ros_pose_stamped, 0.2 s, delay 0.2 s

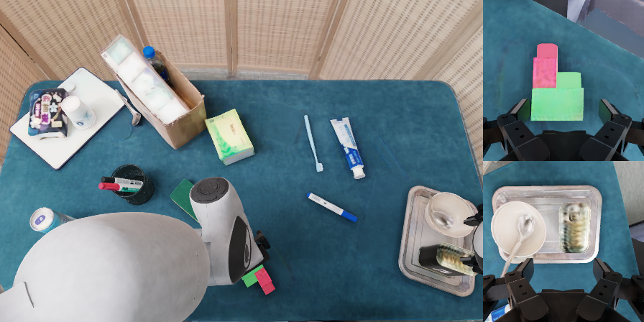R 255 -489 176, 1 0 -100, -96 28 -1, 74. L 188 -23 28, -34 -22 -91, -55 83 0, 85. Camera 152 -12 847, 36 2 -93, 5 -100 0
right_pose: {position: {x: 0.2552, y: -0.4895, z: 0.1763}, orientation: {x: -0.598, y: 0.802, z: -0.003, w: 0.001}}
right_gripper: {position: 0.0744}
left_pose: {position: {x: 0.1881, y: -0.0226, z: 0.0279}, orientation: {x: 0.283, y: -0.937, z: 0.058, w: 0.198}}
left_gripper: {position: 0.0846}

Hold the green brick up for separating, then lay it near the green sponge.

right_pose: {position: {x: 0.2553, y: -0.4894, z: 0.1763}, orientation: {x: -0.598, y: 0.801, z: -0.003, w: 0.001}}
right_gripper: {position: 0.0745}
left_pose: {position: {x: 0.1920, y: -0.0293, z: 0.0267}, orientation: {x: 0.283, y: -0.936, z: 0.061, w: 0.200}}
left_gripper: {position: 0.0810}
